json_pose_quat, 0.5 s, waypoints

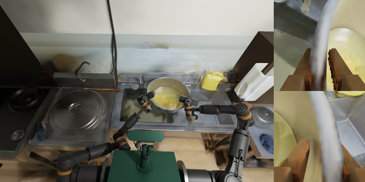R 637 -408 400, 66 -36 -66, -39 -92 10, 19. L 675 -46 403, 76 -21 -62, 16 -86 49, 13. Camera -107 23 1381, 64 3 -77, 4 -100 -1
{"right": {"position": [0.637, -0.408, 0.400], "rotation": [0.128, 0.897, -0.161, 0.392], "gripper": 0.019}, "left": {"position": [0.675, -0.046, 0.403], "rotation": [0.198, 0.880, 0.181, 0.391], "gripper": 0.013}}

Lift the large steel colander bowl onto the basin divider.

{"right": {"position": [0.645, -0.434, 0.402], "rotation": [0.126, 0.898, -0.156, 0.392], "gripper": 0.000}, "left": {"position": [0.680, -0.073, 0.403], "rotation": [0.233, 0.869, 0.198, 0.388], "gripper": 0.000}}
